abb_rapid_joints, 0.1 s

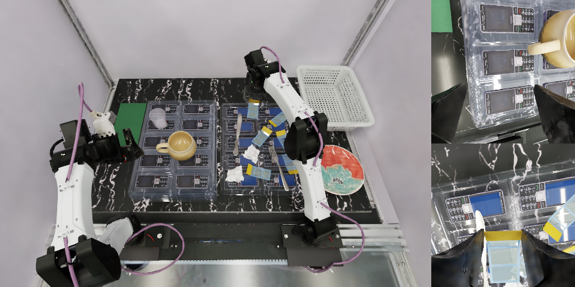R joints 20 139 138 -60 14 27, 528 -139 128, 53 -7 -85, -17 -99 -2, 44. L joints 21 58 52 -49 28 7, 242 316 180, 65 -27 -71, -4 -95 32, 84. Camera -122 9 856, 51 2 -86, 1 -100 -2
T_ROB_R: MoveAbsJ [20.1,139.0,137.5,-60.1,14.0,26.6], vmax, fine, tool0;
T_ROB_R: g_MoveTo 43.6;
T_ROB_L: MoveAbsJ [21.1,57.8,52.1,-48.9,28.4,6.8], vmax, fine, tool0;
T_ROB_L: g_MoveTo 84.0;

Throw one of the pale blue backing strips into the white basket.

T_ROB_R: MoveAbsJ [20.0,139.5,138.0,-60.1,13.9,26.8], vmax, fine, tool0;
T_ROB_R: g_MoveTo 39.2;
